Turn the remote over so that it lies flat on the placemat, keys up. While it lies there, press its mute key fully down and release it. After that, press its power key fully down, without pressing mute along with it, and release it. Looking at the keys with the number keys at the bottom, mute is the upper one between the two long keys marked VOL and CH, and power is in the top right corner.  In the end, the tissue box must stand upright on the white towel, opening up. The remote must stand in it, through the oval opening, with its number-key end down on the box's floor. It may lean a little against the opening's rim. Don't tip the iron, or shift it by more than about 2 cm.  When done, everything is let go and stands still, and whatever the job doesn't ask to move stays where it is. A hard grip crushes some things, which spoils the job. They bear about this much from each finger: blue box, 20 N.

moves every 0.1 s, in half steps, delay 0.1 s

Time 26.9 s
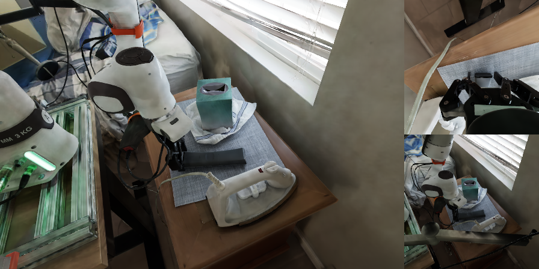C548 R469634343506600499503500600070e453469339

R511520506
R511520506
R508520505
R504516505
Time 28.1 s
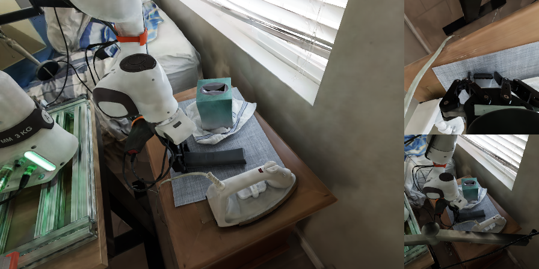C548 R471638344507600500502500600070e456473339

R498494501
R498494501
R498494501
R498494501
R498494501
R496496500
R496496500
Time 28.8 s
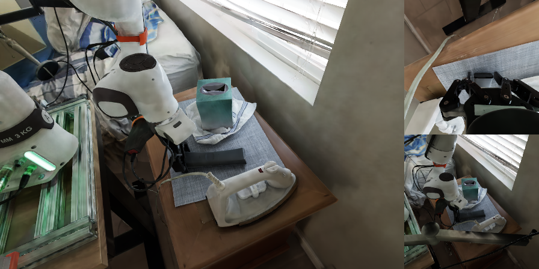C548 R471637344507600500503500600070e456473339

R496498501
hold
hold
hold
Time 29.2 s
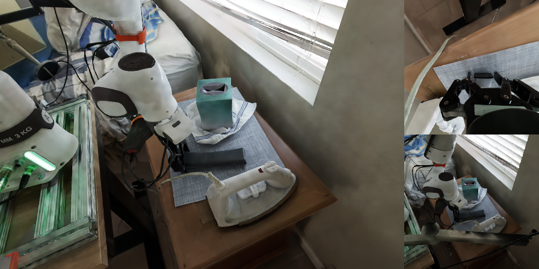C548 R471637344507600500502500600070e455472339

hold
R499502503500500500460
R499502503500500500460
R499502503500500500460
R499502503500500500460
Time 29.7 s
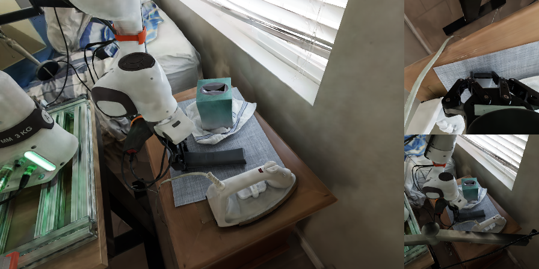C548 R471637344507600500502500600055e455472339

R499502503500500500460
R499502503500500500460
R499502503500500500460
hold
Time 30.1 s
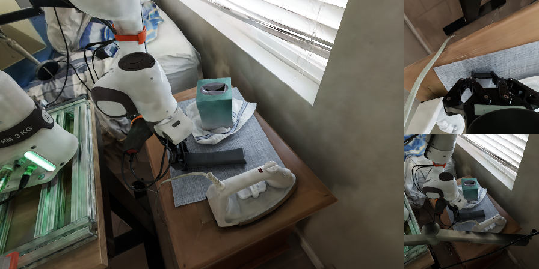C548 R471637344507600500502500600052e455472339

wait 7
R499462496499498509490
R497424493498496518490
R498398488498492533490
R502380484498490539490
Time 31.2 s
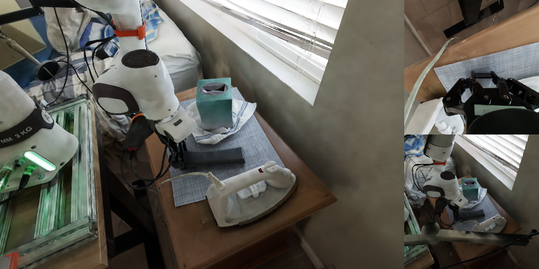C548 R469635344501600500502500600052e452468341

R506372489499488543490
R509376495501486542490
R508390493502486544490
R506402483498488546490
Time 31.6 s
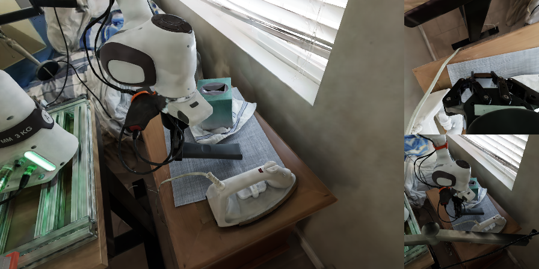C548 R468619343478597498495501600052e436453350

R510414475496490546490
R513420473495490547490
R516428475495488547490
R517432476493488548490
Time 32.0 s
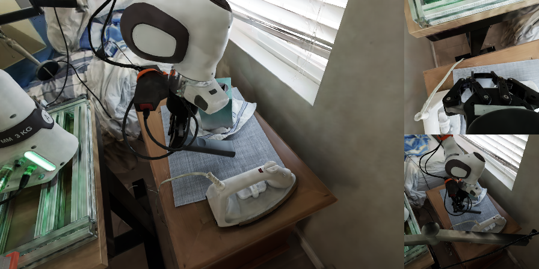C548 R466606341454589495489500599052e431449350

R519442476491488549490
R520452475489486549490
R522460472489486549490
R523466472490484551490
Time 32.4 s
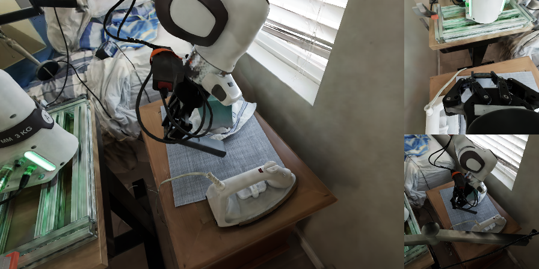C548 R465596339434575489484500599052e434452351

R522472474490484551490
R523476476492486552490
R524480478492488552490
R524484478493490554490
